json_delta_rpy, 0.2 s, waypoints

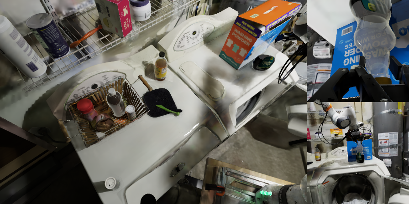R 99 -725 206, 26 -55 -80, 91 42 0, 39. Camera 508 154 782, 16 -48 -86, -95 -31 0

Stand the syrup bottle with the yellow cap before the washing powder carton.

{"arm": {"position": {"x": 0.4, "y": -1.6, "z": 3.7}, "rotation": {"roll": -0.4, "pitch": -0.1, "yaw": 0.0}, "grip": 0.00}}
